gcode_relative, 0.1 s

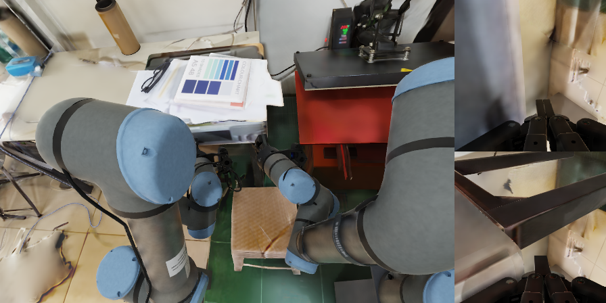R 424 51 187, 72 37 -59, -62 -3 -78, 0. L 411 273 188, 72 38 -58, -62 -3 -78, 2. Camera -4 3 936, 47 17 -87, 8 -99 -15

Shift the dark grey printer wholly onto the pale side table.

T1 G91 G1 X0.6 Y0.1 Z1.0 A0.0 B0.0 C0.0 S0.0
T2 G91 G1 X0.9 Y0.3 Z1.1 A0.0 B0.0 C0.0 S1.9
